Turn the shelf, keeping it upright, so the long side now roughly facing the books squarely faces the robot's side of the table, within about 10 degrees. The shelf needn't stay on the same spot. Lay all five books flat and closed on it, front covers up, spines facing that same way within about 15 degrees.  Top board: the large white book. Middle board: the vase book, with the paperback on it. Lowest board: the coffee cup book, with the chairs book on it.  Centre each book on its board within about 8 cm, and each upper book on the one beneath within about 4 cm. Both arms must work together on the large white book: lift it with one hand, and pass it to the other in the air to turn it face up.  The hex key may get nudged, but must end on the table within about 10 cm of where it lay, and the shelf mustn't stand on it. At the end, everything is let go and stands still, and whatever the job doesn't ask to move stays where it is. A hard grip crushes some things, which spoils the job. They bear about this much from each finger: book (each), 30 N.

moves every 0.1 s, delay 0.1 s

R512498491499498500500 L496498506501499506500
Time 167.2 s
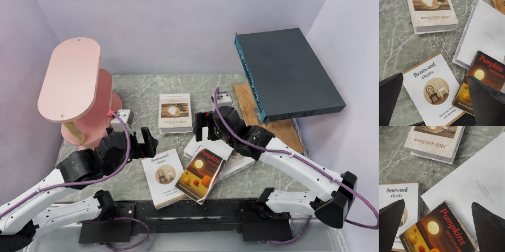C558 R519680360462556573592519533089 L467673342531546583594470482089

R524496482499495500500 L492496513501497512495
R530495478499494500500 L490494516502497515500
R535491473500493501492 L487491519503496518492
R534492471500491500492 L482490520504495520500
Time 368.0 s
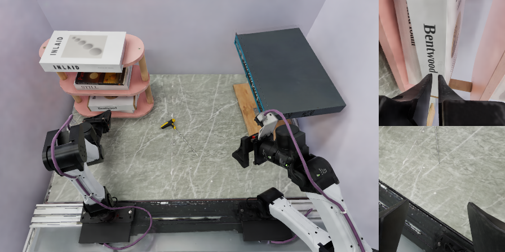C558 R549675336447557563584522550078 L412715399489521597498402521010

L506488493498500500525
L512477485496501500525
L518467477495501500540
L522468473493502499524
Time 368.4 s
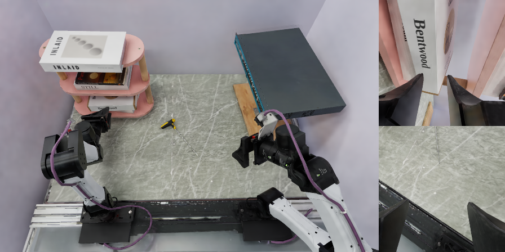C558 R549675336447557563584522550078 L413708397489519598498402519037

L525482470487502498519
L523494468482501497500
L515509477482500497500
L507518488484499497500
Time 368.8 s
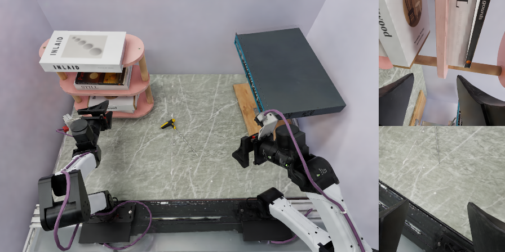C558 R549675336447557563584522550078 L421692388493518598500402518059

L500524498487498498500
L499523501490498499500
L499514503494498500500
L499510504496498500500
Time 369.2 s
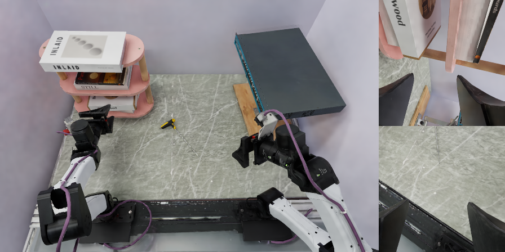C558 R549675336447557563584522550078 L422695385493527596498404527059

L499507504497499500500
L499501503
L499496502
L499496501
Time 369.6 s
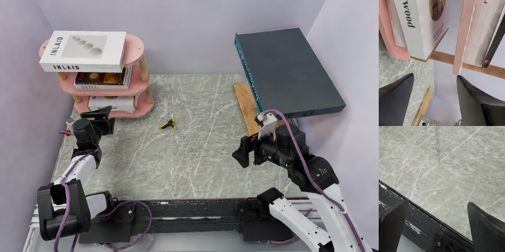C558 R549675336447557563584522550078 L422698386492531595497405531059

L500497501
hold
hold
hold
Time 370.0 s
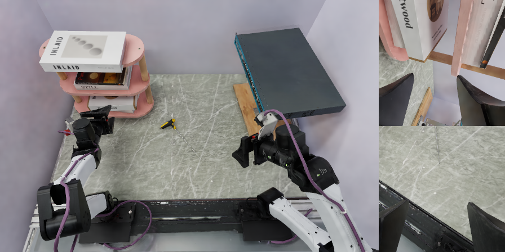C558 R549675336447557563584522550078 L421697386492531595497405531059

hold
hold
hold
hold
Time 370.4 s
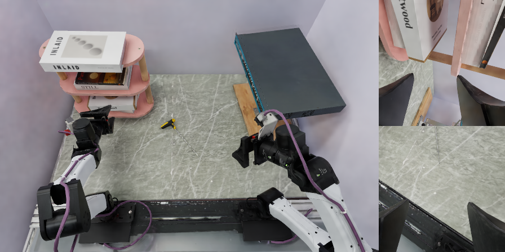C558 R549675336447557563584522550078 L421697386492531595497405531059

hold
hold
hold
hold
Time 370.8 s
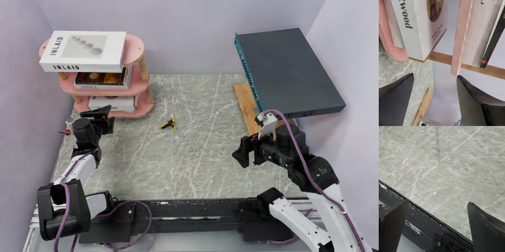C558 R549675336447557563584522550078 L421697386492531595497405531059

done
